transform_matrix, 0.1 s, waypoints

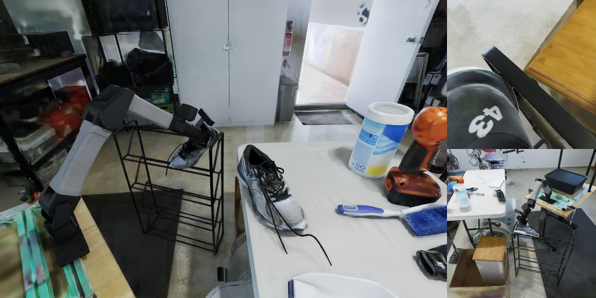R 589 111 -84, 79 3 -61, -17 -95 -27, 10. Camera 70 -602 448, 57 63 -53, 73 -68 -2
matrix: 0.590 -0.175 0.788 0.589 -0.320 -0.947 0.029 0.111 0.742 -0.269 -0.615 -0.084; gripper: 0.010

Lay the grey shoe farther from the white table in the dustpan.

matrix: 0.592 -0.167 0.789 0.570 -0.324 -0.945 0.043 0.114 0.738 -0.280 -0.613 -0.062; gripper: 0.000
